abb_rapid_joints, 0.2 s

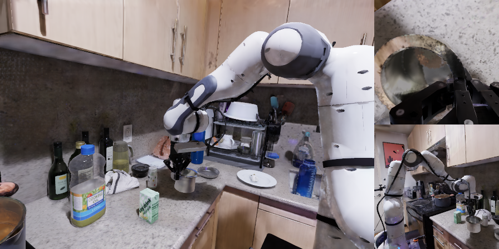R joints 6 13 -19 -121 6 134 7, 560 -120 109, 0 0 -100, 40 92 0, 5. Camera 96 488 470, 57 -81 -16, -81 -58 7
MoveAbsJ [6.3,12.7,-19.0,-121.4,5.8,134.0,6.6], vmax, fine, tool0;
g_MoveTo 4.9;

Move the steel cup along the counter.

MoveAbsJ [5.7,13.8,-19.5,-120.2,5.8,133.6,6.6], vmax, fine, tool0;
g_MoveTo 0.3;
